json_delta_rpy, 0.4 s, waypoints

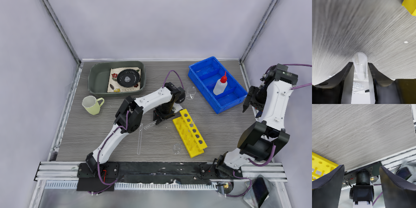R 229 -427 207, 14 -7 -99, -47 -89 0, 54. L 270 14 22, -11 19 -98, -87 -50 0, 20. Camera -171 -10 951, 51 3 -86, 1 -100 -2

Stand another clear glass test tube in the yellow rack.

{"right": {"position": {"x": -0.2, "y": 0.1, "z": 0.0}}, "left": {"position": {"x": -4.7, "y": 6.6, "z": -15.9}, "rotation": {"roll": 2.4, "pitch": 1.8, "yaw": 0.5}, "grip": 0.00}}
